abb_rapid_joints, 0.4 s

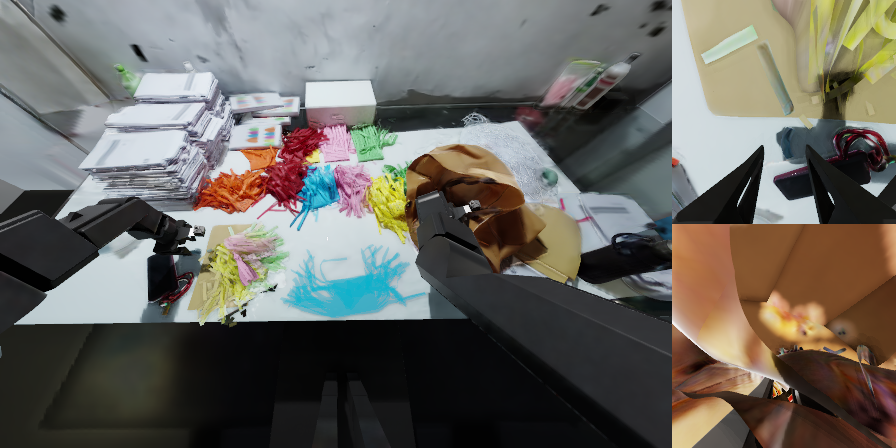R joints -36 0 -26 -34 -37 -63 -21, 560 -431 26, 1 -82 -58, -100 -1 0, 19. L joints 36 -54 -56 51 -17 -62 4, 465 525 44, 0 -4 -100, -99 -13 0, 50. Torso joints 23. Base. Camera 218 27 641, 49 0 -87, 0 -100 0
T_ROB_R: MoveAbsJ [-36.2,-0.2,-25.8,-33.6,-36.9,-63.1,-21.1], vmax, fine, tool0;
T_ROB_R: g_MoveTo 19.5;
T_ROB_L: MoveAbsJ [36.3,-54.4,-56.4,51.1,-17.4,-62.4,4.4], vmax, fine, tool0;
T_ROB_L: g_MoveTo 50.3;
Set_torso [23.1];
Set_base [0.0,0.0,0.0];

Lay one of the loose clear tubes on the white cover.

T_ROB_R: MoveAbsJ [-36.2,-0.2,-26.0,-33.4,-37.0,-63.0,-21.4], vmax, fine, tool0;
T_ROB_R: g_MoveTo 8.0;
T_ROB_L: g_MoveTo 49.9;
